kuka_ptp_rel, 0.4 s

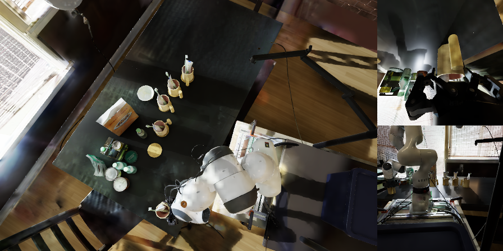R joints 22 29 23 -135 -137 150 149, 390 380 85, 60 26 -75, -41 91 -1, 88. Camera 321 139 1337, 8 -23 -97, -95 -32 0

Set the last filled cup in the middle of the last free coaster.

PTP_REL {A1 -2.66, A2 1.17, A3 1.90, A4 1.20, A5 0.28, A6 -0.08, A7 -2.12}
GRIP(88.0)
